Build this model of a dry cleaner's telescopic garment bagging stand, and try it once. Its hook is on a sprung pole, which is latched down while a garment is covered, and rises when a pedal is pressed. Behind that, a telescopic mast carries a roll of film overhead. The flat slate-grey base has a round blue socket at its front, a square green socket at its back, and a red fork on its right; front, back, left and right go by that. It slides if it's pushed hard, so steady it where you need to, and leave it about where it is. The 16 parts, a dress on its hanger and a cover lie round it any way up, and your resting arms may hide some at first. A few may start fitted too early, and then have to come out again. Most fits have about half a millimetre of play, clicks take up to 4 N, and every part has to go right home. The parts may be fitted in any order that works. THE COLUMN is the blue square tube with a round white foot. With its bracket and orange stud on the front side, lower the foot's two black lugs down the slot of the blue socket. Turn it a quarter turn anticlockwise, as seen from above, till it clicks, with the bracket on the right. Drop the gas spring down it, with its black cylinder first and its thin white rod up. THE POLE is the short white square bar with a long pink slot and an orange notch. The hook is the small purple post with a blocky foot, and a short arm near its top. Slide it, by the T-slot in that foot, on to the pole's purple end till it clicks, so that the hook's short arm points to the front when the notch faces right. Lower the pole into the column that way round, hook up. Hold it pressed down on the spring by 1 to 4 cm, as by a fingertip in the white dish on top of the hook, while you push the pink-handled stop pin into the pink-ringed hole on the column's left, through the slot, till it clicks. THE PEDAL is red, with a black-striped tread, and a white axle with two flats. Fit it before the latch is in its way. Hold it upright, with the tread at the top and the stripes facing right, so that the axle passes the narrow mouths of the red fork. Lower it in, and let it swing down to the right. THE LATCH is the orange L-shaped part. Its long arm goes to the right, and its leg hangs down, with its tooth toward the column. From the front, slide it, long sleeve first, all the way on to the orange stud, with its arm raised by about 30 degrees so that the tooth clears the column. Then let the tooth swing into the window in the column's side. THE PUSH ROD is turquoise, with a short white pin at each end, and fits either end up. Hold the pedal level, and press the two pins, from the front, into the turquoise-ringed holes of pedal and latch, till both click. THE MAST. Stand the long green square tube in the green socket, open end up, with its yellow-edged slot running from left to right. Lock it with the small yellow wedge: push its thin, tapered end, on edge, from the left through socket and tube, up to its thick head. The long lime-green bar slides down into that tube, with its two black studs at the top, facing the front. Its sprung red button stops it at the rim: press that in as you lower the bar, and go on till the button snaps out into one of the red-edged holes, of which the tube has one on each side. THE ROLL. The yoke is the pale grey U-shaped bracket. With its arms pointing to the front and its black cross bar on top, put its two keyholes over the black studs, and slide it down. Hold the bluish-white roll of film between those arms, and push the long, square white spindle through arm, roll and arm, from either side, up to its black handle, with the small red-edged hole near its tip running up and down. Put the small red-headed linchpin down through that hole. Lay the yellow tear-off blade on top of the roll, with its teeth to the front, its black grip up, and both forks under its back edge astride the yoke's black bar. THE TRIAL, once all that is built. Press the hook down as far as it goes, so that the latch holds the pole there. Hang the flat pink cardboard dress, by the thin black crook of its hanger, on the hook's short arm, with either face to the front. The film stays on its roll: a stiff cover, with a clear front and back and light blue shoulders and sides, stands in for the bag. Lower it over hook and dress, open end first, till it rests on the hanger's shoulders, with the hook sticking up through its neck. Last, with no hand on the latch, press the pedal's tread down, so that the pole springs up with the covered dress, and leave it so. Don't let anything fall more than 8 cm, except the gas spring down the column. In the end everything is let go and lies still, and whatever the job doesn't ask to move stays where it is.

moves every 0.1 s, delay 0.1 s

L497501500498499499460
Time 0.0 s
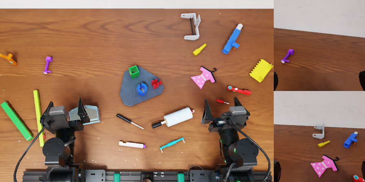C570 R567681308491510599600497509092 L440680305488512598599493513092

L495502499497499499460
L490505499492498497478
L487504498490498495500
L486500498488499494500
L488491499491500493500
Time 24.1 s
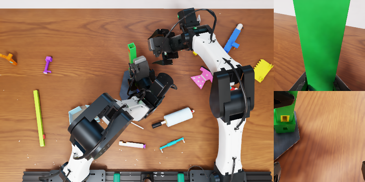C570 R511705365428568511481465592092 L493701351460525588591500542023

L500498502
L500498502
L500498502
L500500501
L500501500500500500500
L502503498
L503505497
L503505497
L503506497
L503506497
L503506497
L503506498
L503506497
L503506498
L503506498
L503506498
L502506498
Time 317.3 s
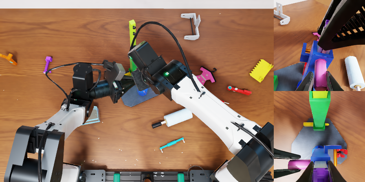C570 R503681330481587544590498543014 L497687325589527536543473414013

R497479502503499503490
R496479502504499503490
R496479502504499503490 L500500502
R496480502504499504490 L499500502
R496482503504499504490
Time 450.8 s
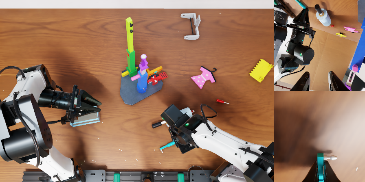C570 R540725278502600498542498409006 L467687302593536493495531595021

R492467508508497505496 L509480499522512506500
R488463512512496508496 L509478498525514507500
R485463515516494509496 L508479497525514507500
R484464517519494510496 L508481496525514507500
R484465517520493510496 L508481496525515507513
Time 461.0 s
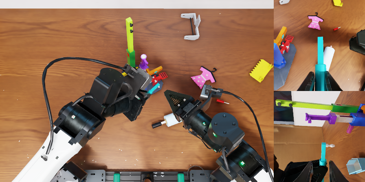C570 R520656304435522572525597492017 L507660304567562541566476429011

R512529509509490487500 L499507506500499505490
R509530509510488486500 L498510510502499510490
R510530512512487486500 L498511513503499513490
R510530511510489487500 L499508514504499513490
R510534509510487486500 L500502518507501514490
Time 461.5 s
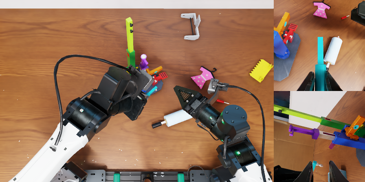C570 R529667312434520572538592509017 L506669305558573537570480431011

R511533511512487486500 L500500519508503516490
R510531509510489487500 L501498518508504514490
R511534509509488486500 L502500517508506515490
R513533511512487486500 L503499516508508516490
R512528510511489488500 L504497515508507514490
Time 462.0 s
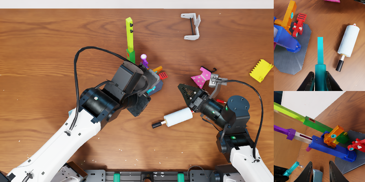C570 R536679320429520568550581529017 L505676309541584535568497427011

R511532508511488488500 L504497515508508515490
R514531511513488487500 L504497515507510516490
R513529509510490489500 L505496515507509513490
R513526512512489488500 L504498515507509513490
R515520518517489487500 L504498514506510514490
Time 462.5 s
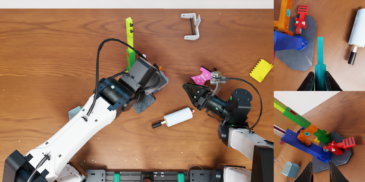C570 R541692324425523563556571541017 L506680311529590532559509420011

R514518518515490489500 L505496513506509512490
R515519517516490488500 L505497513506509511490
R517521519518489487500 L504497512506510512490
R516518518516491489500 L505496512505508510490
R516520518517490488500 L505497512505509511490
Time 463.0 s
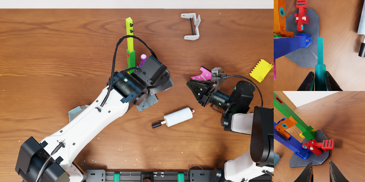C570 R548703332422524558560554559017 L506684313516594529546519413011

R517522520518489488500 L505498513505510512490
R515518516515491490500 L505496512505508509490
R511513510513493492500 L504497512504509510490
R508509508511494494500 L504498511504510512490
R507508506507495496500 L506500512504513514490
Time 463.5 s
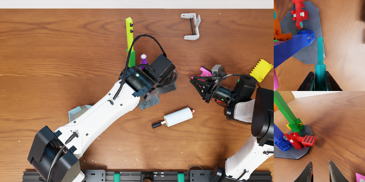C570 R552709337420523555559538571017 L506687314506596527534524409011

R505505504504497498500 L506502512504514515490
R504501502503498499500 L505502513503514516490
R503501503 L505501513503515516490
R503501503 L506502513503515516490
R504501503 L506502513503516516490
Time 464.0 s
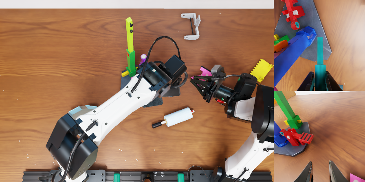C570 R553711338419523554558532574017 L507691316490596525513526404011

R503501502 L506502513502516516490
R502502500 L505502513502516516490
L506501513502516515490
L506501512502516514490
L507501512502516513490
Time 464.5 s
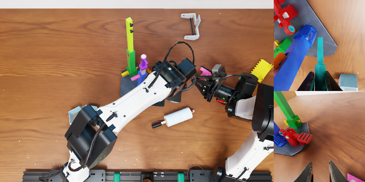C570 R553711338418523553558532575017 L508695317475593525489523403011

L506501512502516513490
L507500513502516513490
L507500513502516513490
L508500513502516513490
L509500513502517513490
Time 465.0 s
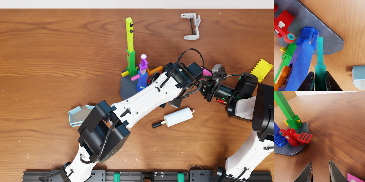C570 R553711338418523553558532575017 L509698319465589528467517407011

L510499513502517512490
L510499514502517512490
L510498514503517513490
L510498514503517513490
L511498513503518513490
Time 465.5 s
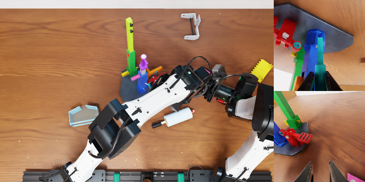C570 R553711338418523553558532575017 L511701322458584535447509415011

L511498512503518513490
L511498512503517513490
L512499513503517513490
L512499513503517513490
L511499512503517513490
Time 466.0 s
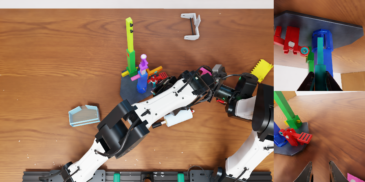C570 R553711338418523553558532575017 L514703323453577543431498428011

L512499512504517513490
L512499512504516513490
L510500512503515513490
L508500512503514513490
L505498514503510509490
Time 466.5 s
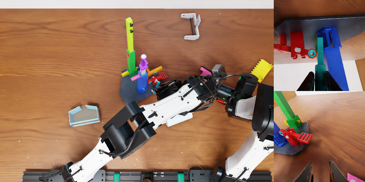C570 R553711338418523553558532575017 L516705326450569552419484444011

L503497514503507506490
L501497514503504504490
L499498515503503504490
L498498515503502503490
L497498516503501502490
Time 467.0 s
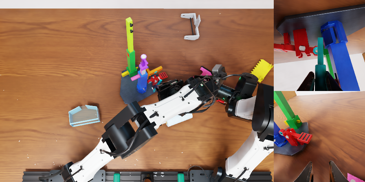C570 R553711338418523553558532575017 L516704327450567555416480449011

L497498514503501502490
L498498511503501502490
L499498508503500501490
L499498508503500501490
L499499508503500501490
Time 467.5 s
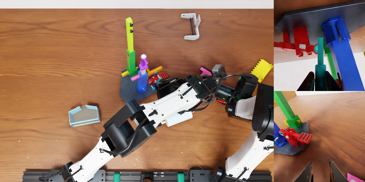C570 R553711338418523553558532575017 L516704329450567556416480450011

L499499507503500501490
L499499506
L499500505
L500500503
L501499502
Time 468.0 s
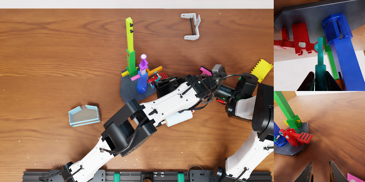C570 R553711338418523553558532575017 L515704331449565557416480449011

L502498501
L502498501
L502499501
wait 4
L499501501500501500490
L499501502501501500490
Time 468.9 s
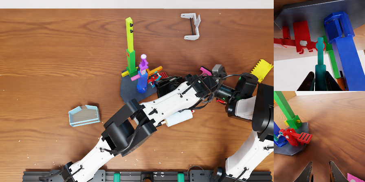C570 R553711338418523553558532575017 L516704331450565558416481449011

L497501501501502501490
L494500500
L492500498
L492499498
L492499497
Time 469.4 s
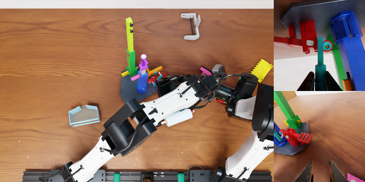C570 R553711338418523553558532575017 L517705333452564560415482450011

L492499497
L493498496
L493498497
L495496497
L497494499
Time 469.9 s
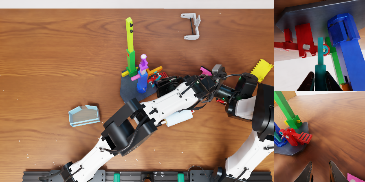C570 R553711338418523553558532575017 L515706332450564559415480451011

L499492500
L500492500
L500494500
L500498500
hold
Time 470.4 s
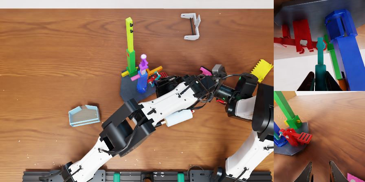C570 R553711338418523553558532575017 L515704332451564560415481450011

hold
hold
L500501500
L499501501
L499501502
L498501503
L498501503
L498501502
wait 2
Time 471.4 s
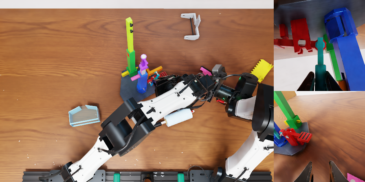C570 R553711338418523553558532575017 L514705333451564559415480450011

hold
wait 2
L500500501
L500502501
L500503500
L500504500
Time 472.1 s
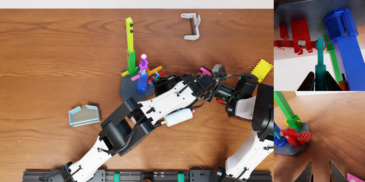C570 R553711338418523553558532575017 L514705333451564559415481451011

L500503500
L500503500
L500503500
L500502500
hold
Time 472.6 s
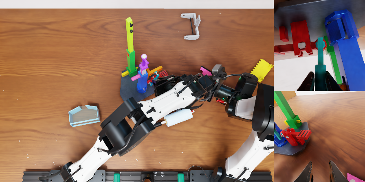C570 R553711338418523553558532575017 L514706333451564559415481450011

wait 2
L500501501499500500490
L500501502
L499501503498500499490
L498501505497500499490
L498501506496499498490
L498500506495499497490
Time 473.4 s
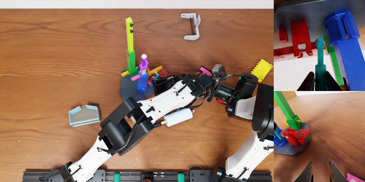C570 R553711338418523553558532575017 L513706334451565559415480451011

L500499506495499496490
L500499506495499496490
L500499505495499496490
L500499504495499496490
L501499504496499497490
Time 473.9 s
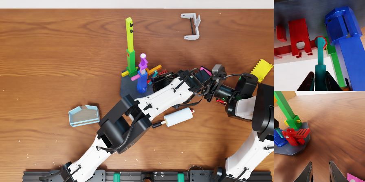C570 R553711338418523553558532575017 L512706335452567556415480452011

L501499503497499497490
L501499503498499498490
L501499503
L501499503
L502499502
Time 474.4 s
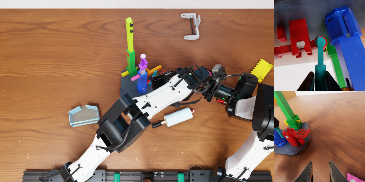C570 R553711338418523553558532575017 L512706336453570554415480451011

L502500502
L502500502
L501501502
L501501501
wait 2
L500501501500500500522
L500500501499500500522
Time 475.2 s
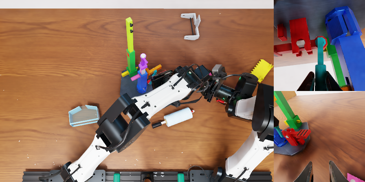C570 R553711338418523553558532575017 L512705336454571553415481451016

L500501500499500500516
L500506497
L499507496
L499506496
L499506496
L499506496
L499505496
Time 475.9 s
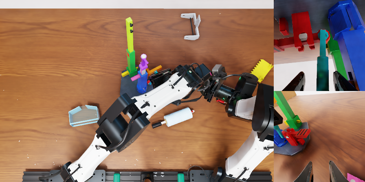C570 R553711338418523553558532575017 L513704337454570554415482451032

L499504497
L499504497
L498503498
L499502498
hold
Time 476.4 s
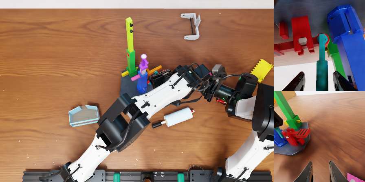C570 R553711338418523553558532575017 L513705336454571553415481451032

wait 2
L503497497
R501500500 L507495495500501499500
R501499506500502499500 L511488489499500498500
R501497512500504498500 L514480485499499497500
R503494526499509495513 L513478484499496493500
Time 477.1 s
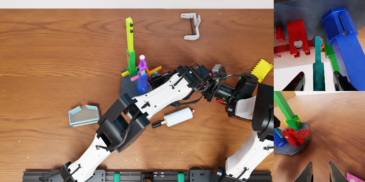C570 R554711339419523554559532574017 L512705334452572551415478452032

R505492537498513493513 L508480487499493490500
R504492534499512494506 L506483492499492489500
R504489536499514493500 L504482493499491487500
R505487540499516492500 L503481493498491485500
R505484540500515492500 L500480493498491486500
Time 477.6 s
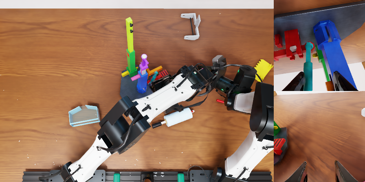C570 R557712352431533565573529562030 L513704328453578541418477448032

R507481544501516492500 L497476492498490485500
R509480545501518491500 L495474490497489485500
R507479543501517492500 L495476488497489486500
R507480543501517491500 L495479487496489487500
R508481545501518491500 L494481485496489487500
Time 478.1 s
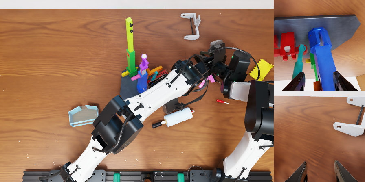C570 R560709368449542575586522546030 L510701324458586530422483440032

R508482541501517492500 L495481486496489487500
R508486541500518492500 L495479486496489487500
R509493542498519492500 L496478485496488487500
R507494539499517492500 L496479485496489488500
R508492540500518492500 L497478484496488487500
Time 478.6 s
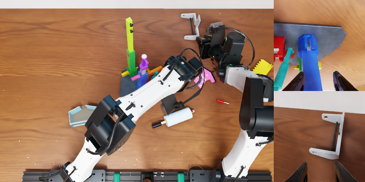C570 R562704383468547582594512530030 L508699320463591520427485434032

R509491541499519492500 L496478482495487486500
R507492534499516493500 L497479484496488487500
R505492526501513495500 L498477482496487487500
R504493521501511496500 L498477479495486486500
R501496514500508497500 L498475476493485485500
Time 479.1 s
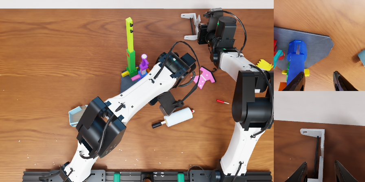C570 R566701396487550586599503513030 L506696315471595508435486426032

R497498508500505499500 L498473476493484484500
R494498504 L499473475492483484500
R493498504 L500473474492483484500
R492498503 L502473473492483484500
R492498503 L503472473492483484500
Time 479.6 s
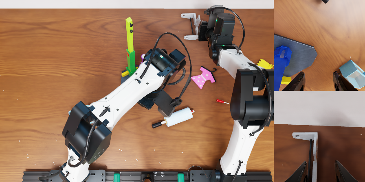C570 R567701398493551586600501508030 L504690306487599492449486415032

R493499502 L503471473491483484500
R496499502 L503470473491483483500
L504470473491483483500
L504469471491483484500
L505469471491483484500
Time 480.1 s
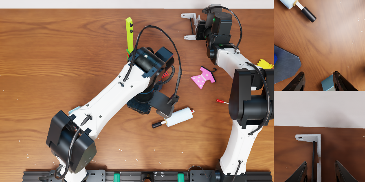C570 R566701399493550586600501507030 L503684298503598481462483409032

L505469471490483484500
L506468472490483483500
L506467471489483483500
L506465469489483482500
L507463468488482481500
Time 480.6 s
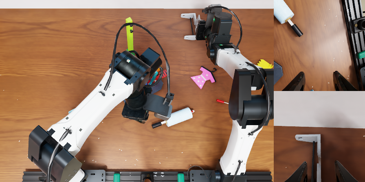C570 R566701399493550586600501507030 L504675287525592471478476405032

L507461467488482480500
L508460467488482478500
L507460467488483477500
L508460468489483476500
L508462470491484475500
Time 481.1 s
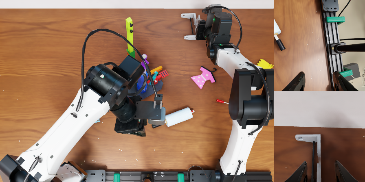C570 R566701399493550586600501507030 L504664276551580468491468406032

L507464472492485475500
L505469478495486477500
L504473484497487478500
L503480494501488481500
L503485502503487483500
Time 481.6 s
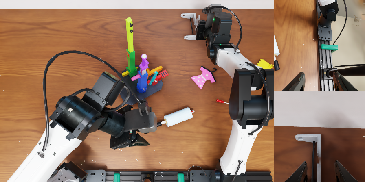C570 R566701399493550586600501507030 L506656271577561482499473404032

L502489514506486487500
L500492521507485489500
L497494531508482492500
L493497536509480494500
L493497526506485496500
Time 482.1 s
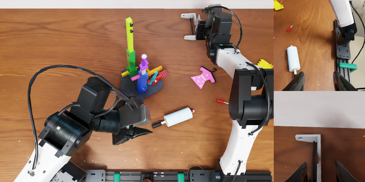C570 R566701399493550586600501507030 L507655282587550507515488402032

L490497527505485497500
L489495532507484497500
L489494530507485497500
L486495531505484497500
L483495534505483497500
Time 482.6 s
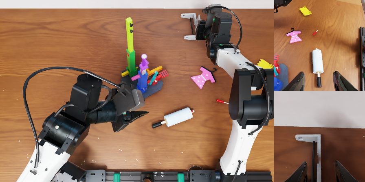C570 R566701399493550586600501507030 L504656294585546525531495405032

L483496533505483497500
L481498533504483498500
L477500535502482498500
L476500535502482498500
L476501531501484498500
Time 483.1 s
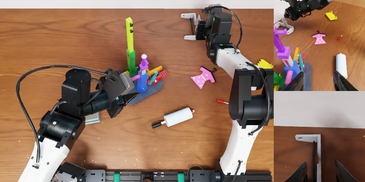C570 R566701399493550586600501507030 L497656309578542546551500414032

L478500525501486498500
L481499520501488498500
L485498516501491498500
L487497513501492498500
L490497510501494498500
